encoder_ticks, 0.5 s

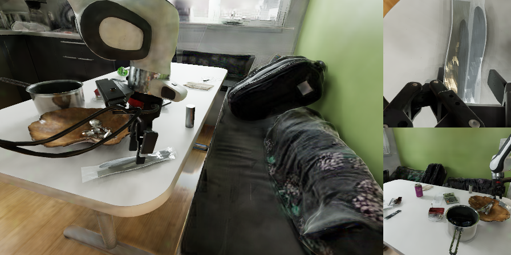R joints -11 33 -5 -120 7 141 -2, 482 -152 28, -24 7 -97, 35 94 -2, 60. Camera 260 -494 331, 70 53 -49, 63 -78 6
1919,2427,1986,679,2126,3656,2024,60

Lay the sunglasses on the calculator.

1984,2243,1997,576,2054,3618,2025,47
